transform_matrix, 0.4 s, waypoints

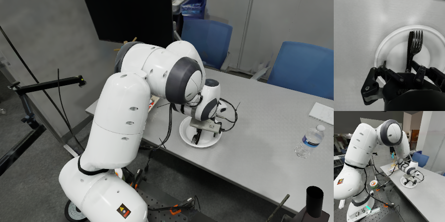R 569 -64 10, 0 0 -100, -11 99 0, 88. Camera -69 -267 866, 58 40 -71, 50 -86 -8
matrix: -0.994 -0.108 -0.001 0.569 -0.108 0.994 -0.004 -0.064 0.002 -0.004 -1.000 0.010; gripper: 0.088

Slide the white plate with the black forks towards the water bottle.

matrix: -0.994 -0.109 -0.001 0.575 -0.109 0.994 0.003 -0.111 0.001 0.003 -1.000 0.009; gripper: 0.089
